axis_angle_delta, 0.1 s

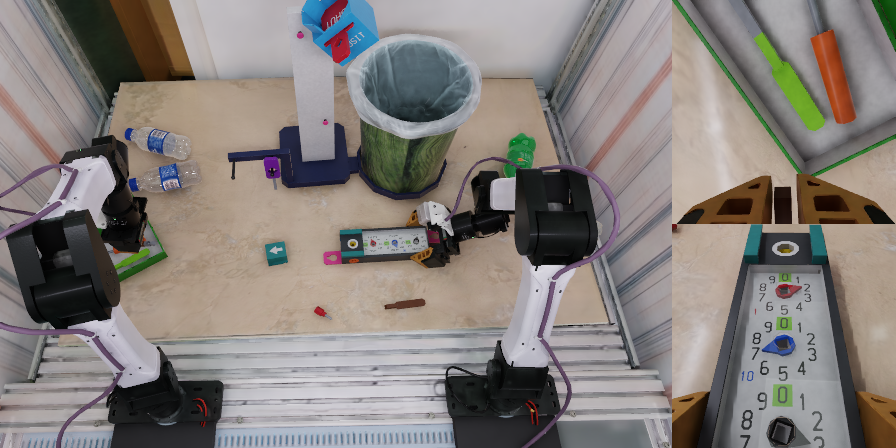R 319 -175 23, -2 86 -50, 100 4 3, 68. L 292 393 89, -8 11 -99, 100 -1 -8, 8. Camera -168 -5 967, 49 0 -87, -2 -100 -1

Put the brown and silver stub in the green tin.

right position: 0.0 -0.2 -0.2; rotation: -0.98 -0.03 0.19 1.2; gripper: 2.7
left position: -0.8 7.9 -1.0; rotation: 0.32 -0.25 0.91 17.1; gripper: 0.3
